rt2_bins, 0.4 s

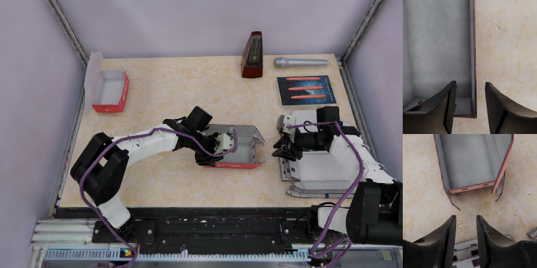R 243 -196 123, 22 82 -53, 97 -26 0, 25. L 233 5 74, -5 -65 -76, -100 8 0, 35. Camera -165 19 969, 49 3 -87, 0 -100 -4

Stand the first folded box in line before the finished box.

0 128 128 128 128 128 128 182 127 127 123 128 129 128 157
